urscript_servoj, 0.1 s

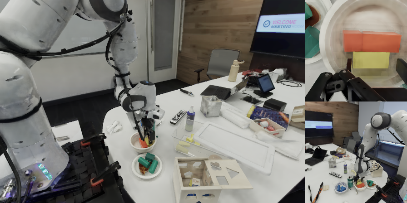R joints 14 44 -1 -134 18 178 4, 455 83 55, 0 1 -100, 17 99 1, 72. Camera 133 -493 636, 46 76 -46, 85 -52 0
servoj([0.2388, 0.7763, -0.0103, -2.3366, 0.3095, 3.1140, 0.0715])
rq_move(46)

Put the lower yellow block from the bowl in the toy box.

servoj([0.2290, 0.8218, -0.0017, -2.3135, 0.3086, 3.1392, 0.0687])
rq_move(45)
